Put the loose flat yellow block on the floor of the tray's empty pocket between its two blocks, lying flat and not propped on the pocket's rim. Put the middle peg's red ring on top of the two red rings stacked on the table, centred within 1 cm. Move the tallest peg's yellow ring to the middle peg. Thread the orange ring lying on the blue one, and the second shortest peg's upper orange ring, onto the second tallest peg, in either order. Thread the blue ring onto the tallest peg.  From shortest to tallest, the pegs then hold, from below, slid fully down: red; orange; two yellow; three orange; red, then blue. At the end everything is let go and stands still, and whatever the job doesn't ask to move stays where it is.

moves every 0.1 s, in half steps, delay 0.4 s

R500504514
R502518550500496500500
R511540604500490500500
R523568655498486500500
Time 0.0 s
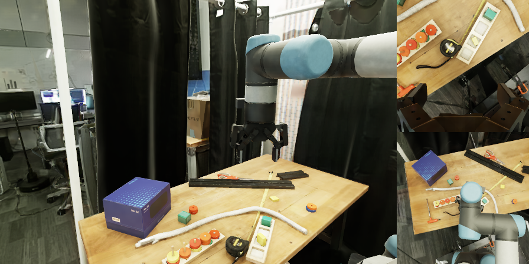C515 R541553384500600502600500504085

R542594689498484498500
R568620706498482498500
R594642709498480500500
R616660698498480500500
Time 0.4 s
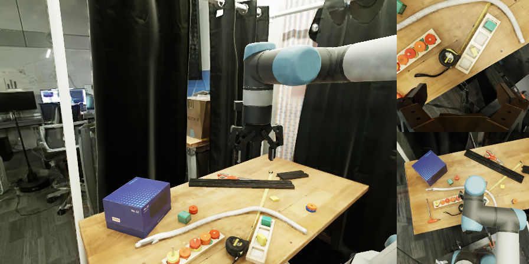C515 R542558396500600502600500508085

R629668672498480500500
R632664640498482500500
R623648604498484500500
R600620571498488500500
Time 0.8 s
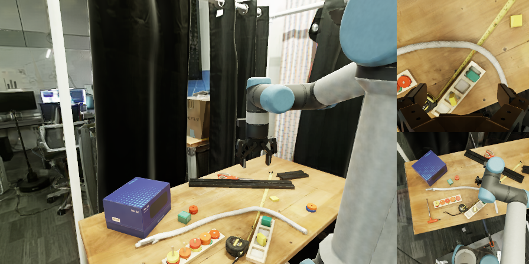C515 R555580433500600501598500520085

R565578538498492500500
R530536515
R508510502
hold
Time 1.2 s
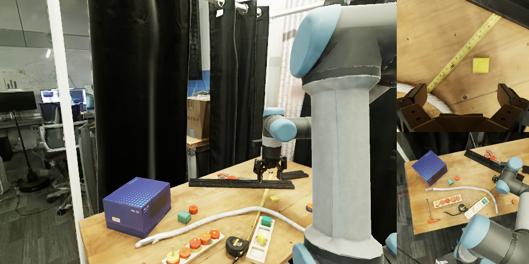C515 R578608458500600501595500530085

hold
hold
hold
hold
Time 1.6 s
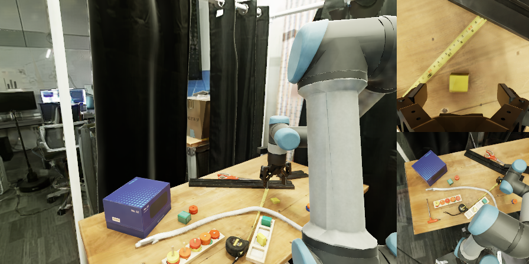C515 R584615461500600500594500533085

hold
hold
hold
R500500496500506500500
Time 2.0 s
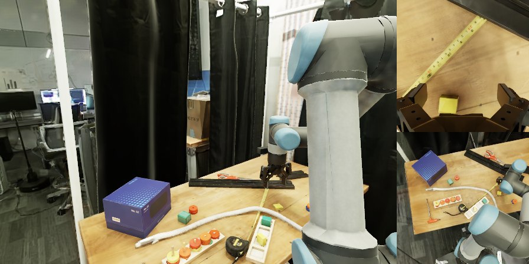C515 R584615461500600500594500533085

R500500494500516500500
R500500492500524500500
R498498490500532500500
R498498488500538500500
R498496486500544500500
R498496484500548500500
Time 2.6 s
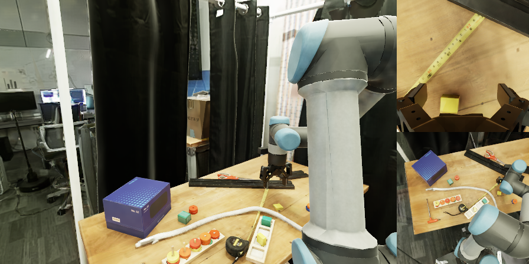C515 R584616461500600500596500527085

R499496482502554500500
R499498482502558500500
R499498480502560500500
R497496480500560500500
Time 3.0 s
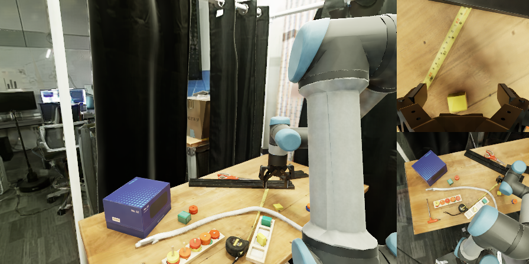C515 R584616459500600499600500503085

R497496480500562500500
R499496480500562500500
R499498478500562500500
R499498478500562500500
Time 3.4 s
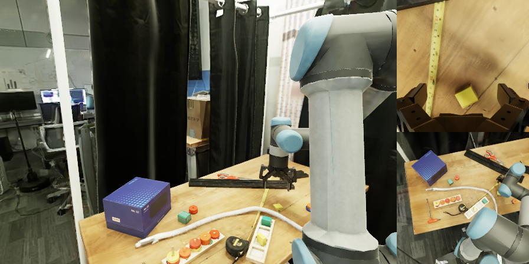C515 R583616455500600500594500467085

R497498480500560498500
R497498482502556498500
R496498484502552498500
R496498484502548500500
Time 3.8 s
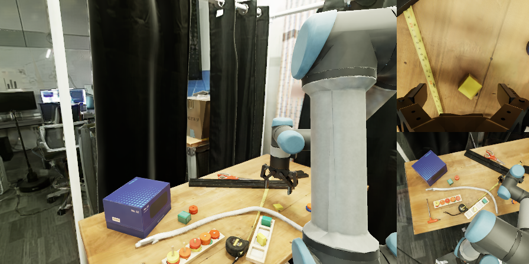C515 R583616452500600499574500433085

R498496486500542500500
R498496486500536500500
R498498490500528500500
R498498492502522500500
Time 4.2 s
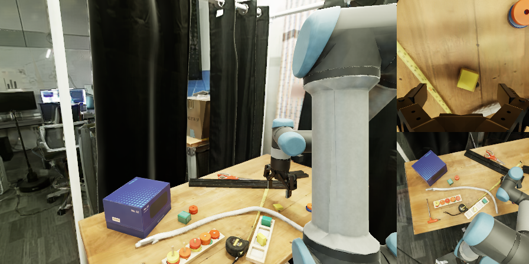C515 R583616449500600500546500411085

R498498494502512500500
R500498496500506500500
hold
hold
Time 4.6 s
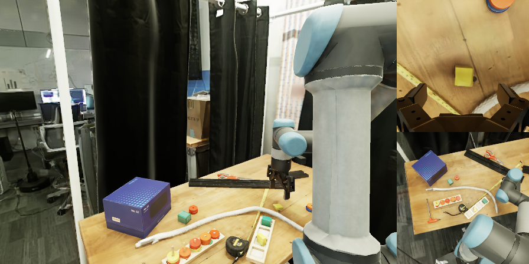C515 R583616447500600499526499403085

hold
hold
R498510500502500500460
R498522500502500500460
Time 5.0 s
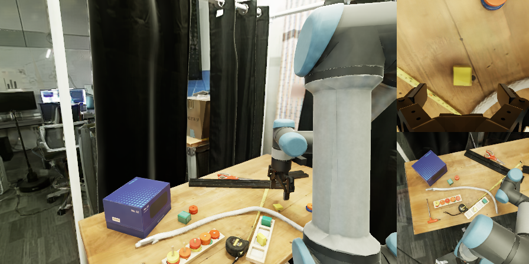C515 R583616446500600499522499403085

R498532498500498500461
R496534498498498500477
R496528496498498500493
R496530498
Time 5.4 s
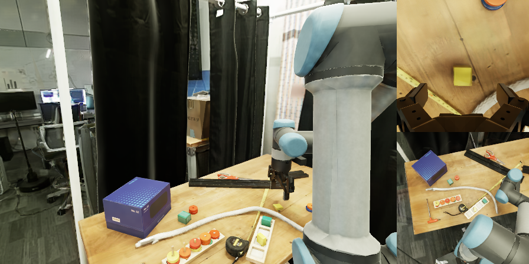C515 R583616446500600500522500402075

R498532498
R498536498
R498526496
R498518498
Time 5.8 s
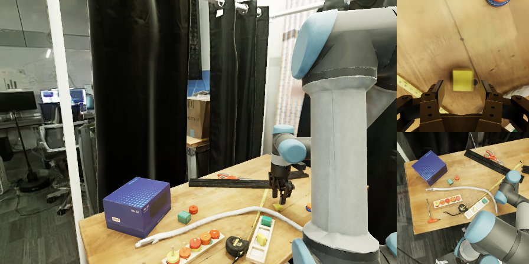C515 R582622446500600500523500403044

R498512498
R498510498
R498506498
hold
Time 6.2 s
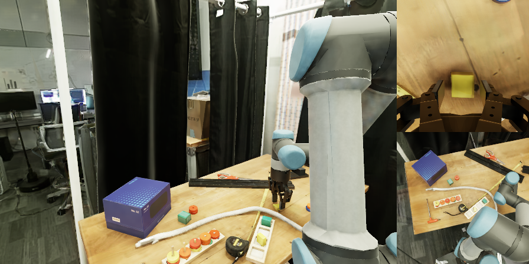C515 R582626446500600500523500403044

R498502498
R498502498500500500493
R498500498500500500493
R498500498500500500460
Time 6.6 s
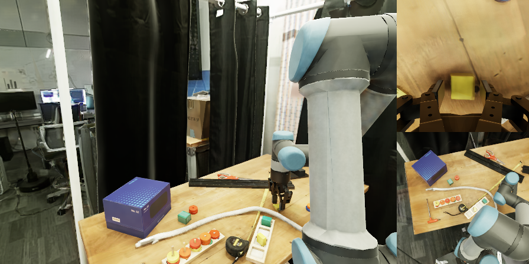C515 R582627446500600500523500403044

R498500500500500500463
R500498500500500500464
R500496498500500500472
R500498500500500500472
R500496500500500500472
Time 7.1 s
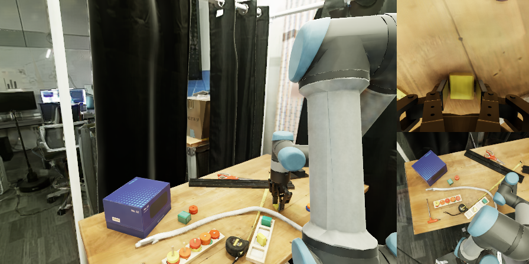C515 R582628446500600500523500403032

hold
hold
hold
hold
R500486502
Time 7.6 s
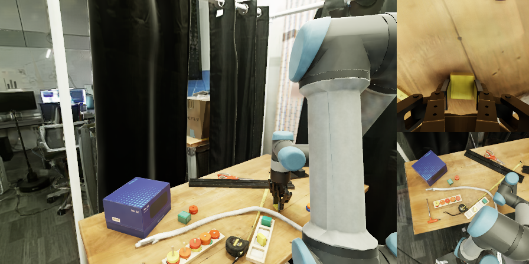C515 R582627446500600499523499403028

R500474502
R500442502
R500418502
R500436502
R500472502
hold
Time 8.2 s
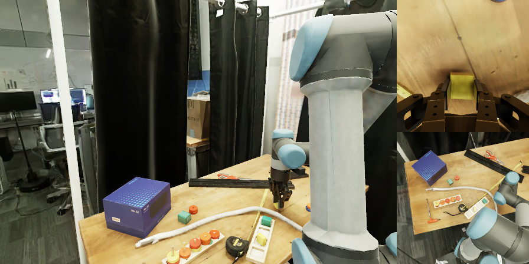C515 R582624446500600499523499403028

hold
R492498494502494500490
R473498473502478500490
R446496442500458500490
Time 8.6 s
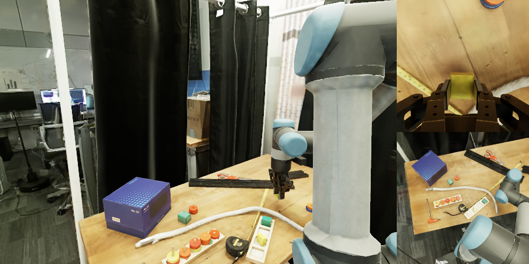C515 R582615446500600499523499403028

R425496414500440500490
R415498393500428500490
R416500381500422500490
R422504378500422500490
R435504386500430500490
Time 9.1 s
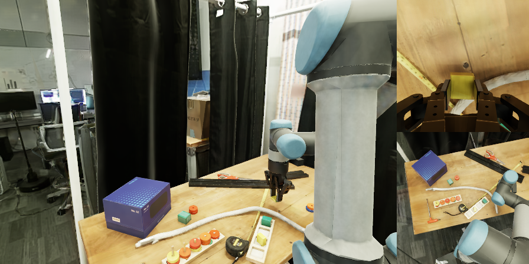C515 R576615439500600500539500408028

R453506407500444500490
R472504441500464500490
R489504472500484500490
R498502492
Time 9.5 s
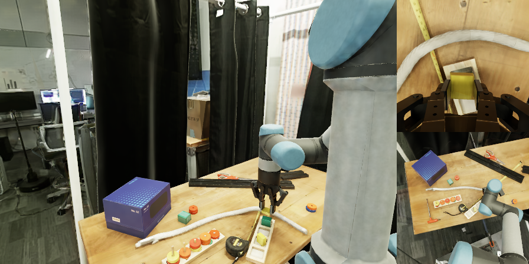C515 R561615418500600500577500437028

hold
hold
hold
R500514498500498500490
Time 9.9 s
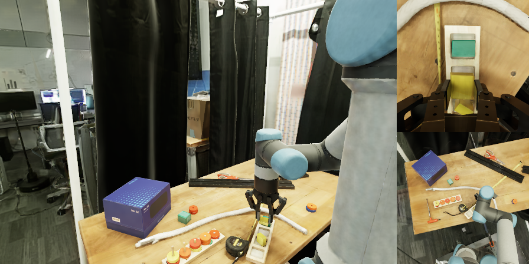C515 R556616409500600500589500454028

R500524500500496500490
R500532500
R500530498
R500530498
R500522498
R500520498
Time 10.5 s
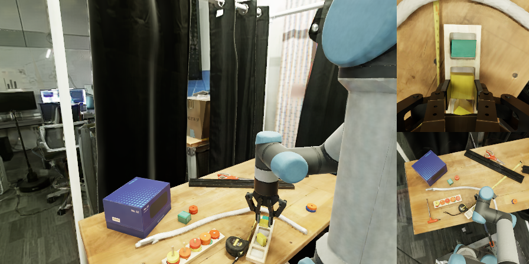C515 R556618408500600500590500455028

R500518498
R500518498
R500512498
R500506498
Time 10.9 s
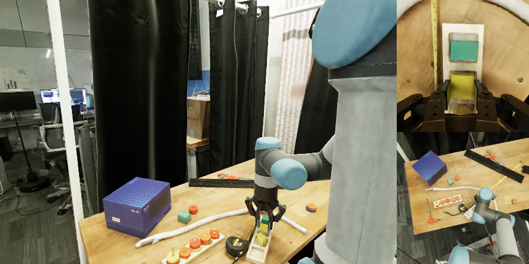C515 R556623408500600500590500456028

R500506496
R500504496
R500504496
R500504496498498500514
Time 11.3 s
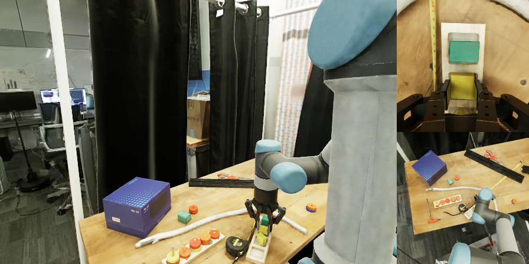C515 R556625409500600500590500456028

R500504496498498500510
R500504496498498500510
R500502496
R500496498
R500488498
